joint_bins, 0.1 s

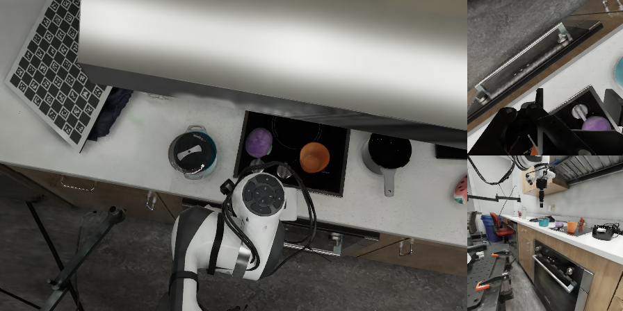R joints 5 -15 16 -137 11 128 33, 446 189 182, 7 11 -99, 32 94 13, 68. Camera 260 120 1269, 26 13 -96, 46 -89 0

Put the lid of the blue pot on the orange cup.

129 134 131 133 124 128 137 171
